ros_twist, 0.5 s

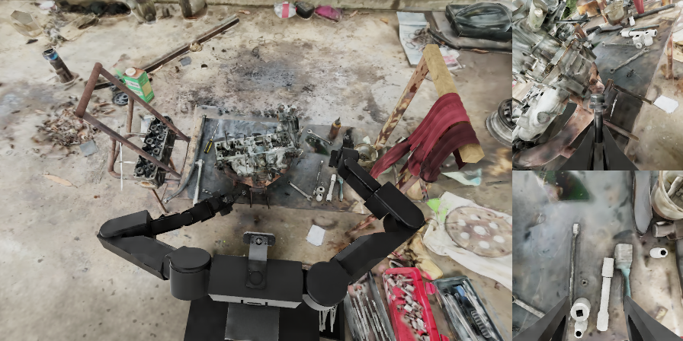R 550 -317 168, 41 -3 -91, -14 -99 -3, 48. L 358 106 152, 63 -72 -30, -76 -49 -43, 7. Camera -180 -4 1205, 54 4 -84, 9 -100 1

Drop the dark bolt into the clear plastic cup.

right_twist: {linear: {x: -0.098, y: 0.089, z: 0.023}, angular: {x: 0.10, y: 0.13, z: 0.37}}
right_gripper: {position: 0.048}
left_twist: {linear: {x: 0.000, y: -0.102, z: 0.012}, angular: {x: 0.04, y: -0.23, z: -0.40}}
left_gripper: {position: 0.000}
